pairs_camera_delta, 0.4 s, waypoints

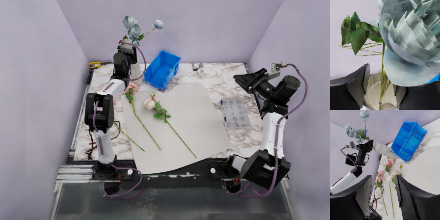R 331 -143 792, -54 -70 46, 49 19 85, 40. L -194 -338 998, 11 -89 44, 99 13 2, 37. Camera 970, 1 -49 -87

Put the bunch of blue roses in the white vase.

R: grip=-1 | L: position x=+0 y=+129 z=-70 rotation rx=-5.7 ry=-0.7 rz=-3.5 grip=+1
